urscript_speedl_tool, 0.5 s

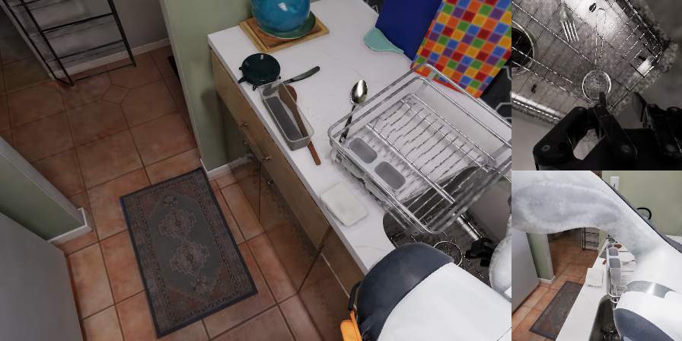R 540 794 243, -17 96 23, -89 -25 37, 40. Camera 999, 0 85 53, 100 0 0

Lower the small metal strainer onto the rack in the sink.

speedl(in_tool([0.000, 0.003, -0.013, 0.00, 0.01, 0.00]), a=5)
rq_move(139)
